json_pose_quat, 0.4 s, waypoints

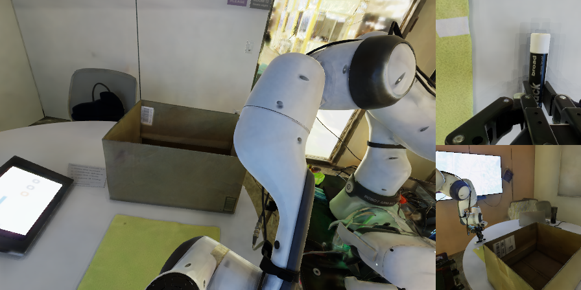R 484 431 21, -1 1 -100, -9 100 1, 17. Camera 467 527 628, 1 -86 -52, -98 -10 15
{"arm": {"position": [0.484, 0.431, 0.021], "rotation": [0.003, 0.045, -0.999, -0.006], "gripper": 0.017}}

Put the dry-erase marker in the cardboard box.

{"arm": {"position": [0.493, 0.394, 0.103], "rotation": [0.003, 0.048, -0.999, 0.000], "gripper": 0.005}}
